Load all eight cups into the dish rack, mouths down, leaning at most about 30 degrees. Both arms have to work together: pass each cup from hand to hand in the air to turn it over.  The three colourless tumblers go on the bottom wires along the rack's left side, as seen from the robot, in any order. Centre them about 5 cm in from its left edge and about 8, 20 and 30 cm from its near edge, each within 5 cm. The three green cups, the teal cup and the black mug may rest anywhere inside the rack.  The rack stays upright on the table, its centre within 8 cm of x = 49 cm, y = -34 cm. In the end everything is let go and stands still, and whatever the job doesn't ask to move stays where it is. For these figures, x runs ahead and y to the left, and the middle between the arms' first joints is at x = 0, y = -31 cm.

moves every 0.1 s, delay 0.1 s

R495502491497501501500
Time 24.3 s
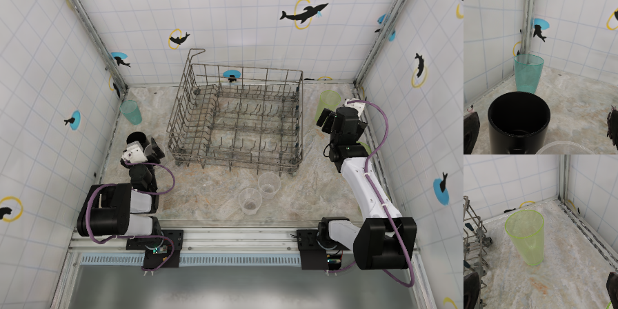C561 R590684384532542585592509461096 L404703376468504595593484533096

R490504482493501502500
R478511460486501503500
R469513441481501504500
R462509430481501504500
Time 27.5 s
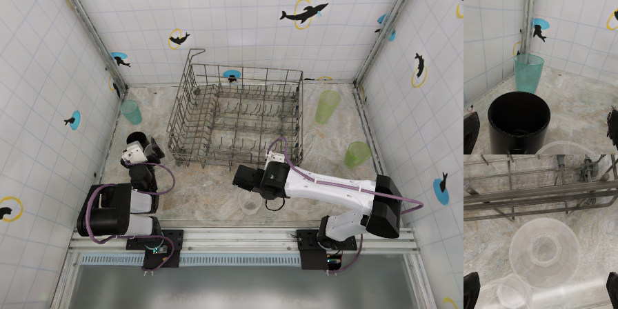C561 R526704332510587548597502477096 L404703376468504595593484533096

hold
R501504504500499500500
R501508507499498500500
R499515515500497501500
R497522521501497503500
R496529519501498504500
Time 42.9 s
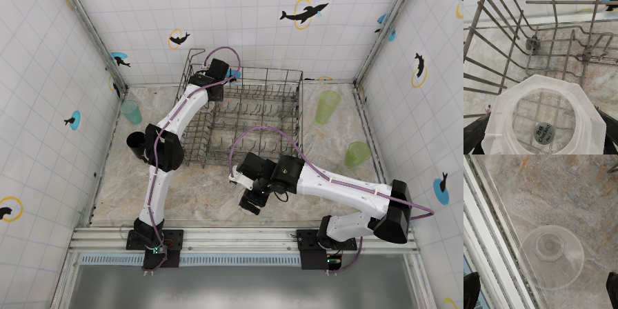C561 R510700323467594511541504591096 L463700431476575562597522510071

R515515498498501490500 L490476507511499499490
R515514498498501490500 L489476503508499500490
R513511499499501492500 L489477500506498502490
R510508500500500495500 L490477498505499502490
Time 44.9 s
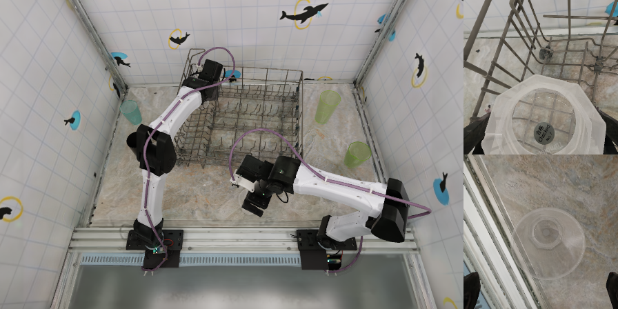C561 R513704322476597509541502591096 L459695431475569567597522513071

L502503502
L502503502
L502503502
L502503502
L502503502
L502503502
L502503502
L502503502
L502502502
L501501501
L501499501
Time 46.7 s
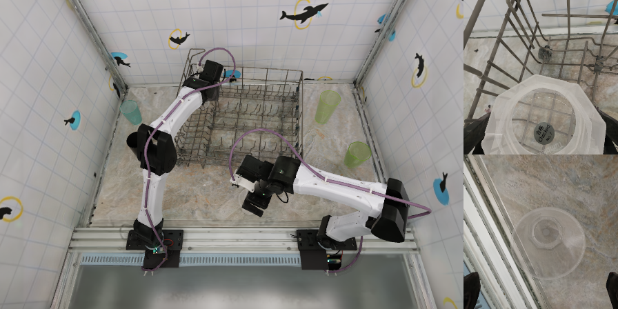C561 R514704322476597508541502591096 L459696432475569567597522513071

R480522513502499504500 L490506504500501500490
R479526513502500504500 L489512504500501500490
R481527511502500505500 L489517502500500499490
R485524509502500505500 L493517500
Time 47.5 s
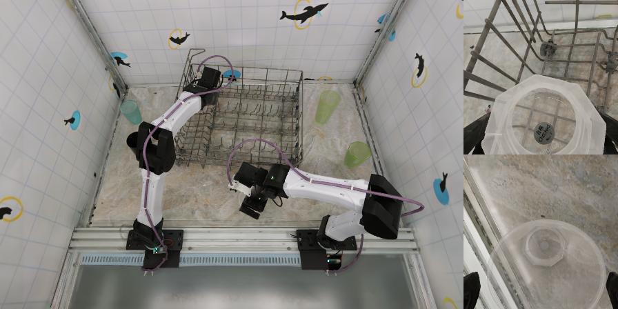C561 R512718324476597509541502591096 L456705434473569568596523514071

R493509504501500501500 L498506497
R494505504 L498504496499501499490
R495504503 L497501495
R495503503 L498498496
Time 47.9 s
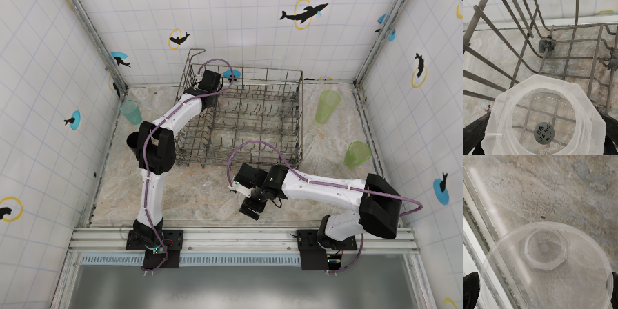C561 R512720324476597509541502591096 L456707434473569568596523515071

R495503503 L498498496
R494502504 L497498496
R494502504 L498498496
R494502504 L498499495
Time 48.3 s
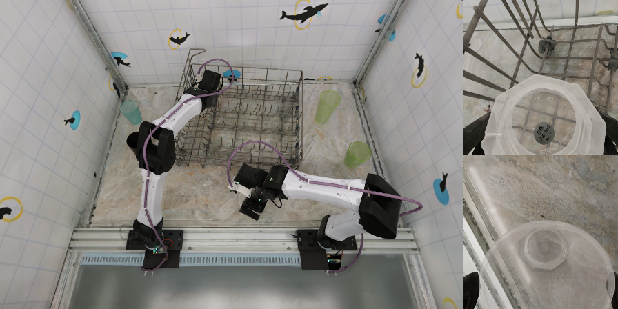C561 R512720324476597509541502591096 L456707434473568568596523515071

R495502503 L498499495
R496502503 L498499496
R498501502 L499498496
L500498497
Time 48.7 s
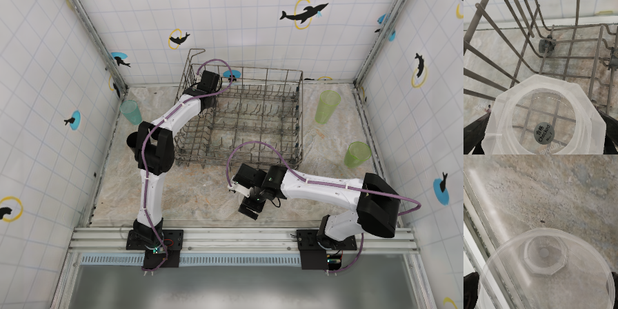C561 R510721324475597509541502591096 L456707433475569568597522514071

L500498497
L500498497
L500498497
L500498498
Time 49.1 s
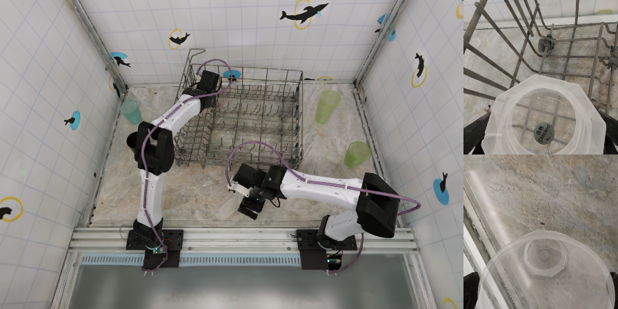C561 R510721325475596509541502591096 L456707433475569568597522514071

L500498499
L500498500
L500498500
L500498500
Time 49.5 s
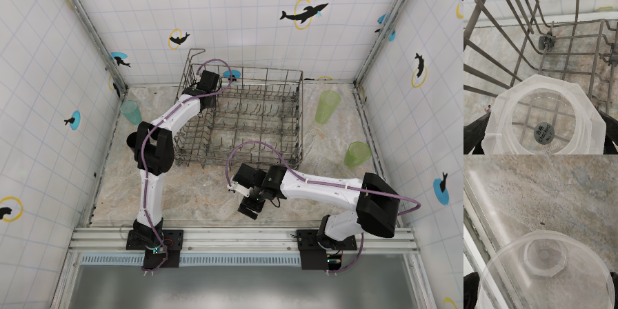C561 R510721325475596509541502591096 L456707432475570567597522513071

L500498500
L500498500
L500498501
L500498501
L500498501
L500498501
L500498501
L500498501
R500500500499500499460 L500498501500500500514
R500500500499500499460 L500498501500500500511
R500500499499500500460 L500498501500500500510
R500500499499500500460
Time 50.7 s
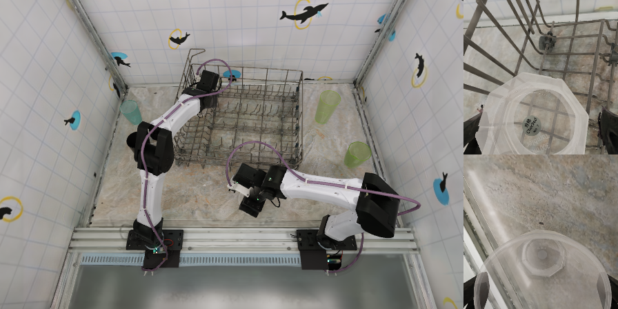C561 R510721325475596510541501591082 L455707432475570567597522513082

R500500499499500499460
hold
R500493499 L502494500
R500487500 L503489498500499500500
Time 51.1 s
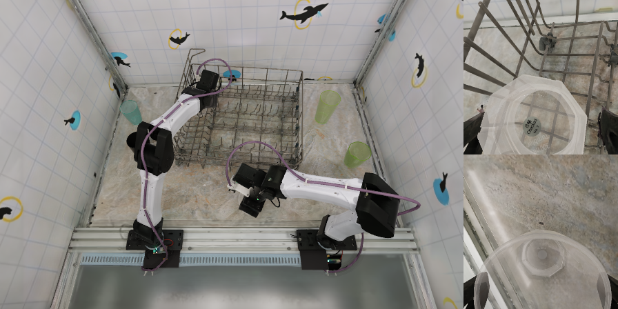C561 R510721325476596510541501591082 L455706432475570567597522513082

R503478498498501499490 L505487494499498501500
R505470496497501499490 L505487490498498502500
R504450492491504506490 L508485486497498501500
R503433487486507514490 L513482482496499500500
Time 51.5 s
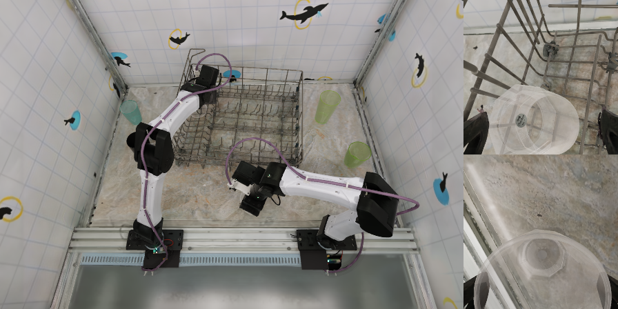C561 R512717325480598507542502591082 L456701432474569567596523514082

R497415491478512531490 L518481474493500495500
R492404493472515546490 L521482466491500491500
R494403502472517553490 L536471465497505469500
R494404507474516555490 L553458467504509448500
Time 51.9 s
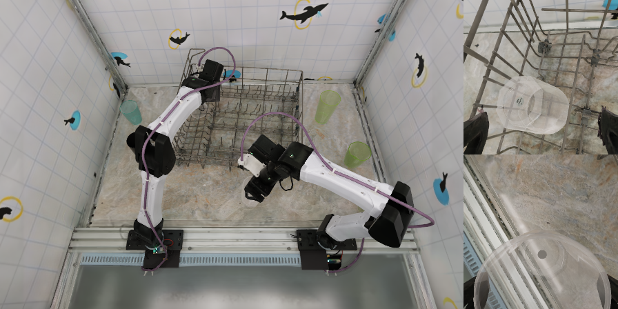C561 R514698328455589498553528580082 L461693427478572566597519512082

R498410510474517553490 L554452461506511438514
R502413514474517552490 L553450461507511436514
R508418526477519550490 L549456458504512438509
R513423536479520548490 L542462457500512440500
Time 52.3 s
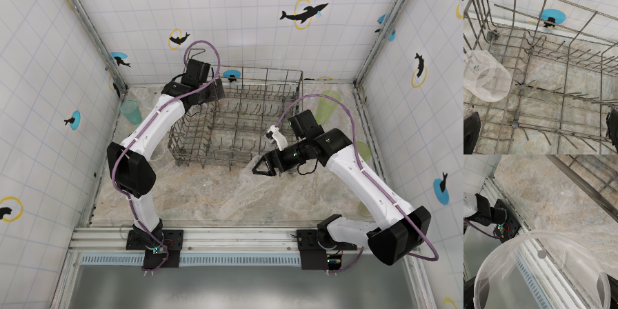C561 R518681336421562499553569549082 L472676411521569570595468503095

R517433547484521543490 L538463455499513441500
R519442554488522538490 L536458453500514441500
R516449557493523533490 L537454453501514441500
R513453558496524529490 L536450454502514441500
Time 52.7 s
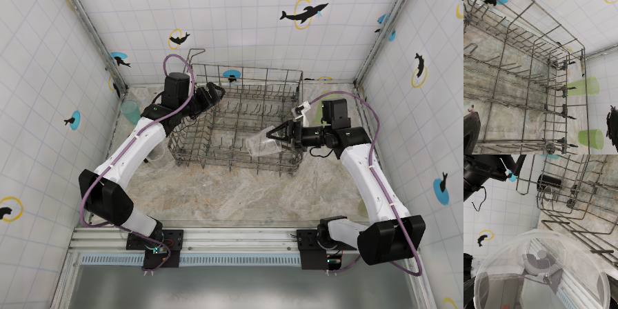C561 R525669355408533521537591517082 L480667394557548566566425498095

R503453552497523530490 L536453461503512442500
R497452549497523531490 L537457465504511444500
R493455549495526532490 L538472475502509454500
R490456549494528534490 L535483482501506462500
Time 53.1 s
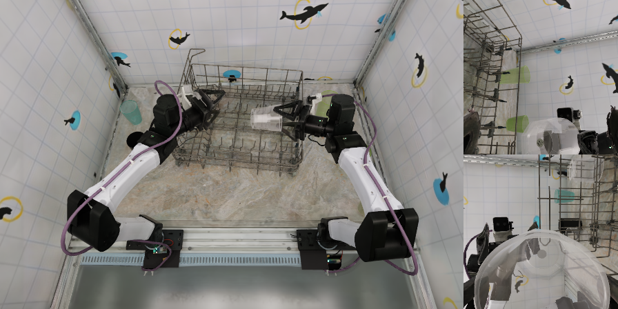C561 R527665371411516544516599495082 L489658382576513563521402495095

R483469528496516524490 L526496487499506477500
R480482510498505514490 L520513491496506489500
R487483500502500508490 L513518498496504496500
R490481496506499505490 L510520500496503499500
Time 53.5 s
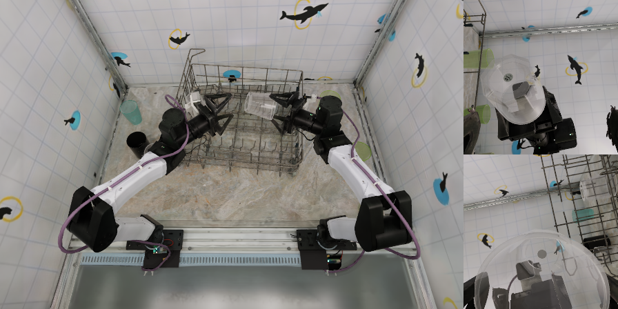C561 R522665381417509556497598480082 L496654377581496559499400495095

R493478496508499504490 L509520501496503500500
R494477495509499504490 L508519502497503500500
R494477495509498504490 L508519502497503500500
R494477495509498504490 L508519502497503500500
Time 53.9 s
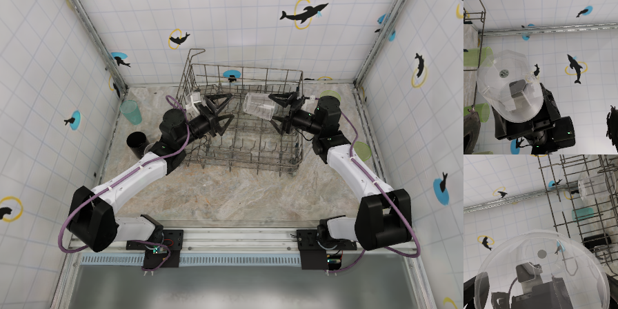C561 R521665381418509556496597478082 L496654377581496558499400496095

R495478495509498503490 L508517501497502500500
R496481496508499502490 L505509499
R498484497507500502490 L503500498
R500487497505500501490 L500496499
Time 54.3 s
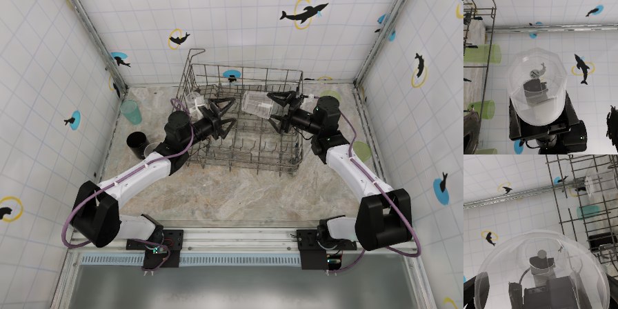C561 R519663380417505555494598482082 L498660377582499558499400499095

R501490498504500501490
R502494498
R501495498
R501498499
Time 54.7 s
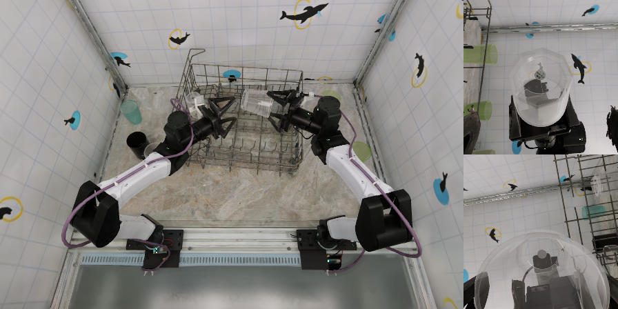C561 R519660380416502555494599486082 L498659377582498557498400498095

hold
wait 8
R495501497499499500490
R491501494499497500490
R482501489499494500490
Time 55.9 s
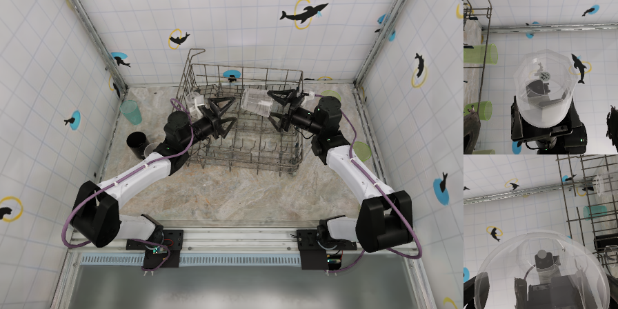C561 R519659380416502555493599486082 L498659377582498557498400498095

R474502483499492500490
R470501479499490499490
R471502479500490499490
R479501484499493499490
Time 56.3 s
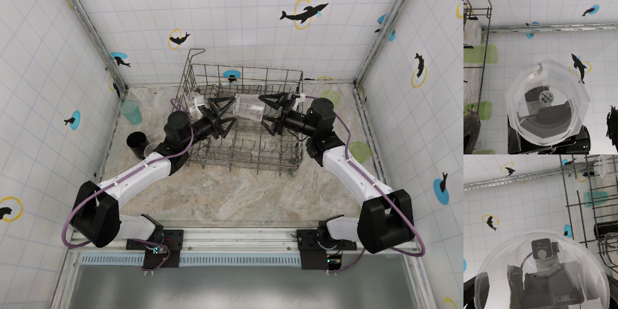C561 R512660375412502547494599486082 L498659377582498557498400498095

R485501489499495500490
R492501494
R496501496
R497501498
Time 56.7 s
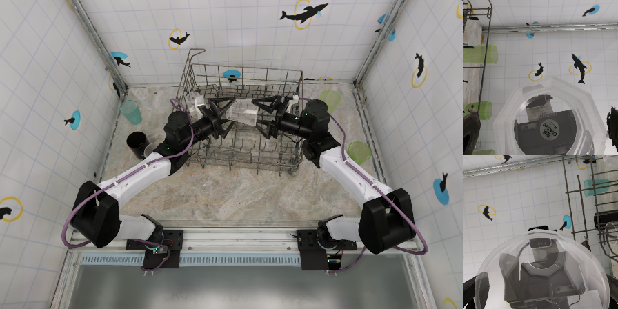C561 R508660371410502543495599485082 L498659377582498557498400498095

R497501498
R497501498
R497501498
R498501498
R499501499
hold
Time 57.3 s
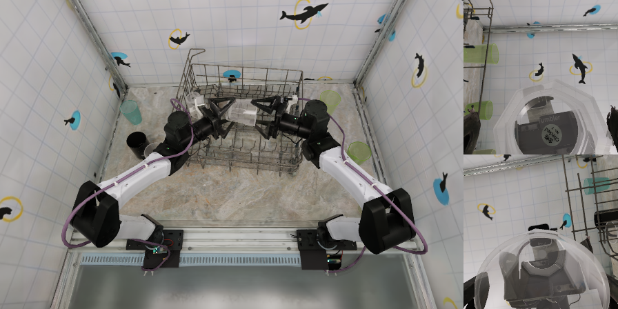C561 R507660371409502542495599485082 L498659377582498557499400499095

hold
L500500500500501500460
L500500500500501500460
L501500499500501500460
L502501499500501500460
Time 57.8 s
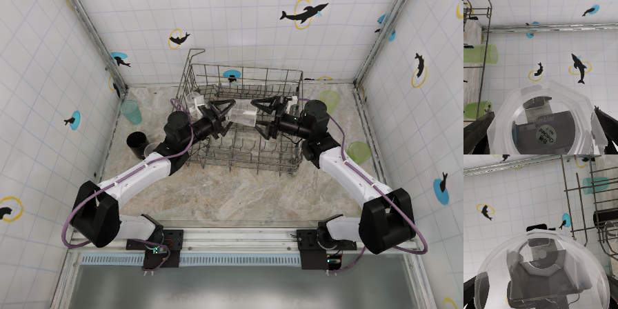C561 R507660371409502542496599485082 L498659377582498557498400498071

L502501499500501500460
L501501500500500500460
R500500500500500500515
R500500500500500500515
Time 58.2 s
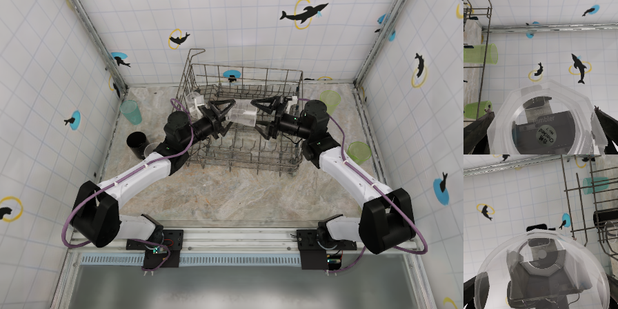C561 R507660371409502542496599485082 L498659377582498557498400498071

R500500500500500500514
L500497501
L500495501
L500495501
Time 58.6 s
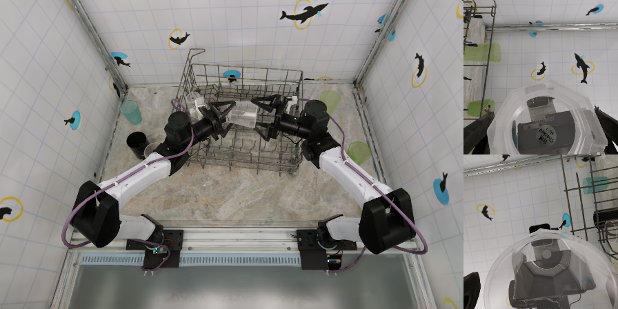C561 R507660371409502542495599484095 L498660377582499557499400500071

R504505496499499499500 L500495501
R509510493498497498500 L500495501
R519504489499496498500 L499492502
R526497486501494499500 L499489503503499500490
R540508487498494493500 L495496506501496504490
R549519488496493487500 L492503509499494510490
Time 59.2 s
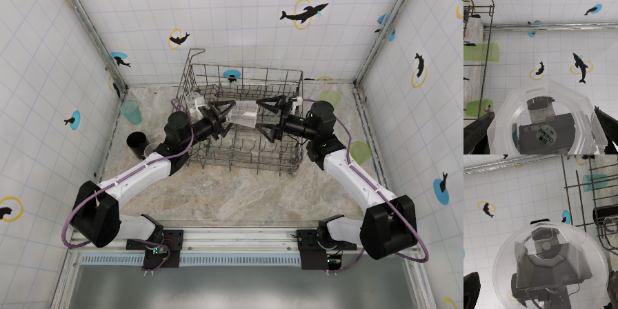C561 R512659369409502541496599485096 L498660377582499557499400499071

R551531497495496479500 L482521514492488523490
R547537504493499474500 L473531518488483533490
R544540510494500470500 L458532520487477544490
R546547515493501466500 L445533519486473552490
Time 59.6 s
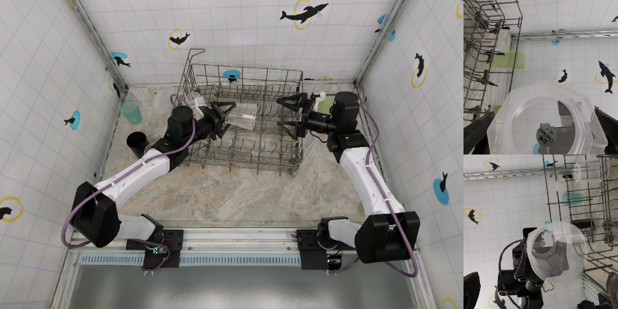C561 R530661371413518545514598488096 L495666380576519562519402507071

R554554521492500460500 L437527519487471556490
R562556524492500455500 L432525519486469558490
R571556531492499450500 L432525518486470559490
R577556534491498447500 L433521515486471558490
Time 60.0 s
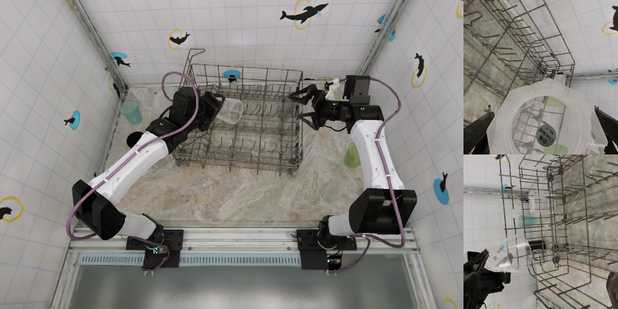C561 R547669383427547550548587488096 L481668389540552576555421525071

R580554538490498446500 L433518514487470557490
R583551539489498446500 L433513512488470556490
R582548538488499446500 L436511505486470556490
R582545539487499447500 L437508499483471556490
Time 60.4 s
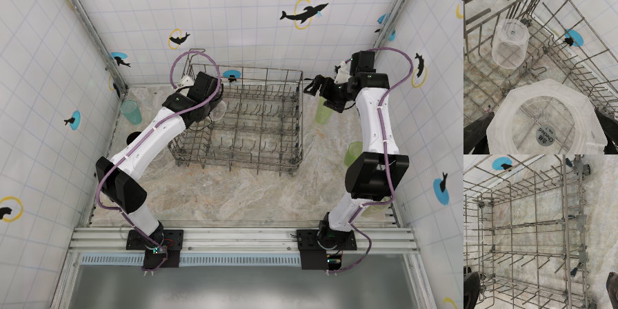C561 R570677401461576552584552487096 L468672398491568573576457549071

R577543536487500451500 L447511496483474548490
R572542534487500455500 L454514494484477540490
R551539522487499470500 L465529496488482530490
R531535514489499482500 L473540502492486522490
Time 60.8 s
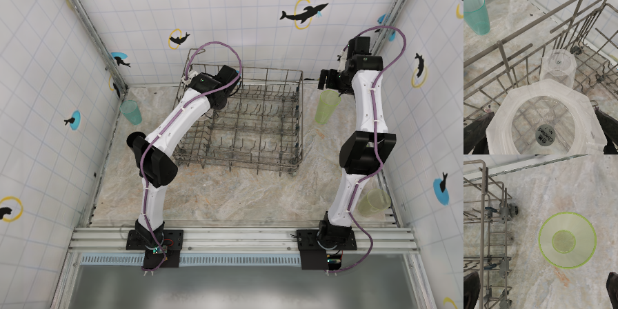C561 R590684418499586551598510485096 L461679403453566558572491569071

R513530502489499494500 L480535502496493514490
R504525495490499501500 L485527505500498508490
R503522494491499502500 L484519505503499506490
R502523493491499502500 L481509504505498505490
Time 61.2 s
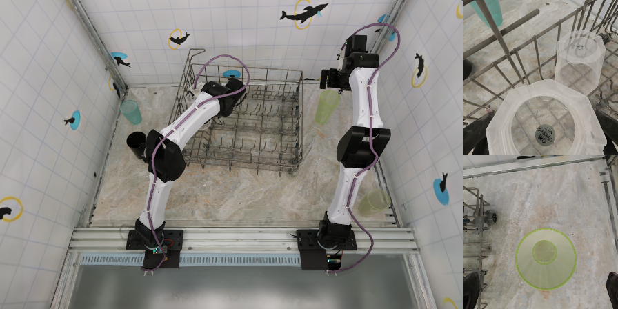C561 R594686421506587549599501486096 L459694404444566551570504572071

R502523493491499502500 L479497501505497504490
R502524493491499502500 L478490498505497504490
R502523493491499502500 L478484495503497505490
R503524492491499501500 L477483491500497507490
